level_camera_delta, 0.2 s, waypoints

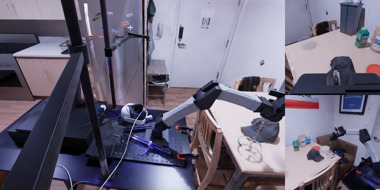R 691 537 634, 61 31 73, 77 -1 -64, 7. Camera 831, 0 54 84, 100 0 0

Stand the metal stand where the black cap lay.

R484514507503486501493
